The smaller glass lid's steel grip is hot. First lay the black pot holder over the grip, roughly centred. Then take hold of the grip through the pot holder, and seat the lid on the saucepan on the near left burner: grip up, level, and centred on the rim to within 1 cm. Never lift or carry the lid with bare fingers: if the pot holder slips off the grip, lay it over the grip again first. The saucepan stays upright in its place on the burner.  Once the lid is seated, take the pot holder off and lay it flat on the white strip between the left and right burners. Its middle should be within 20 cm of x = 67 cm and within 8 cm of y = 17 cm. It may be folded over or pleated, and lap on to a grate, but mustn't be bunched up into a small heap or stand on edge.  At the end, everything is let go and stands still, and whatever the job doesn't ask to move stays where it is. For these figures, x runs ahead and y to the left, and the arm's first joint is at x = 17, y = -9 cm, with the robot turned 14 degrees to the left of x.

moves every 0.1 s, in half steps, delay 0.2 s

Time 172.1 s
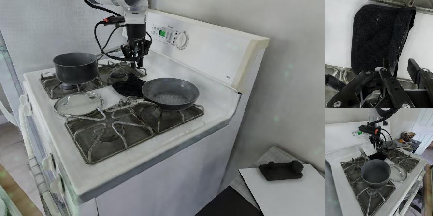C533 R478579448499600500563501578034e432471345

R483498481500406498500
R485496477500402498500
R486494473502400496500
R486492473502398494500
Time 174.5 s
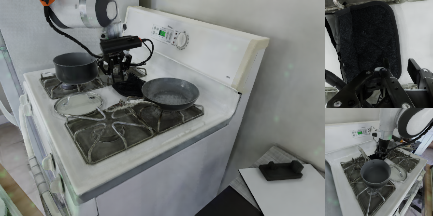C533 R459592436509599508417512446034e427465334

R512492495503490490500
R514488499503494490500
R514488497503496490500
R514490497503496490500
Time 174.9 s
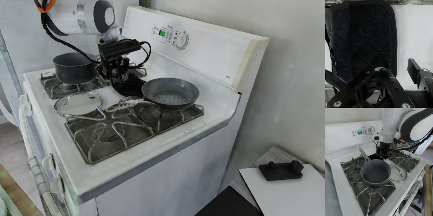C533 R458594436510599509420513441034e427464334

R512490495502498492500
R508492494502500494500
R506494496
R502498498
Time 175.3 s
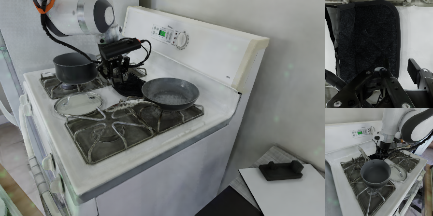C533 R460593436513599510422517440034e427464334

hold
hold
hold
hold
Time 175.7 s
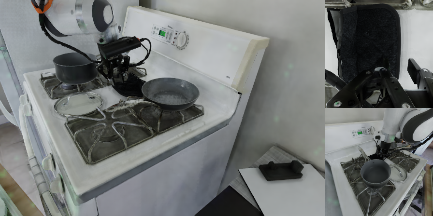C533 R460592435514598511422518439034e425463333

R498502504
R498502504
R498502504
R498502504
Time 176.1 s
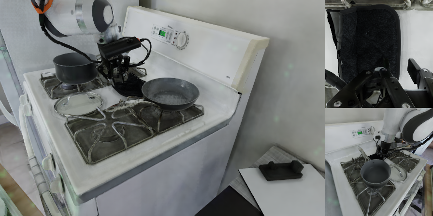C533 R460592435514598511422518440034e425463333

R498502504
hold
hold
hold
hold
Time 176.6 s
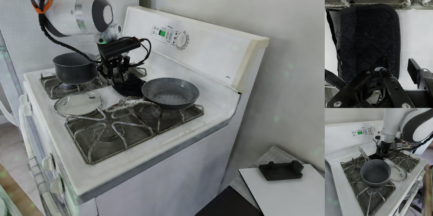C533 R460592435514598511422518440034e425464333

R500506502
R500512502
R500514504
R500518504
R500520504
R500518504
R500520504
